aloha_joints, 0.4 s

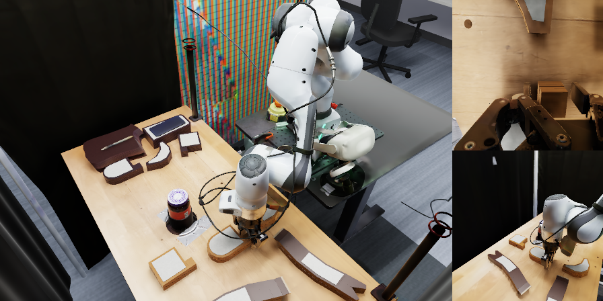R joints 27 34 2 -115 -2 149 24, 520 296 15, -2 0 -100, -10 99 0, 54. Camera 882 754 940, -38 -63 -68, -85 52 0
[0.479, 0.591, 0.036, -2.001, -0.028, 2.594, 0.422, 0.61]

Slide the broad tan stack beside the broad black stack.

[0.479, 0.592, 0.036, -1.998, -0.028, 2.594, 0.423, 0.57]
